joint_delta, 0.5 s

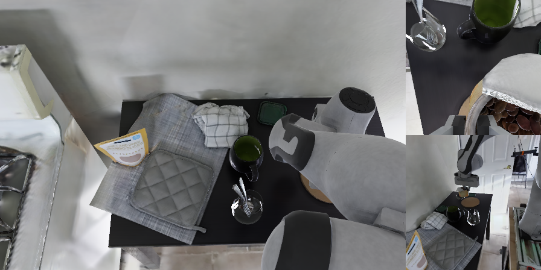R joints -11 9 -8 -139 4 146 -57, 465 -158 196, -1 1 -100, 99 -17 -2, 10. Camera 112 129 1026, 45 0 -89, 1 -100 0

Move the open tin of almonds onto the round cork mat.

R400689501578563614349497
